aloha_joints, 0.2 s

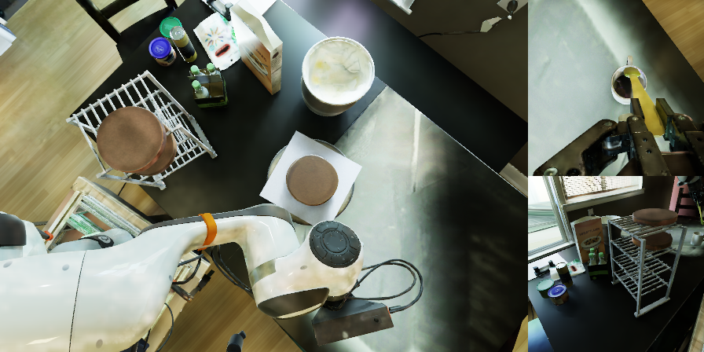R joints -35 23 -21 -102 -28 127 -85, 314 -605 317, -34 -39 -85, -75 66 0, 20. Camera 430 -375 968, 7 9 -99, 54 -84 -4
[-0.607, 0.399, -0.374, -1.773, -0.491, 2.217, -1.487, 0.23]

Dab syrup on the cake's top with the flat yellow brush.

[-0.621, 0.453, -0.368, -1.796, -0.471, 2.283, -1.478, 0.00]
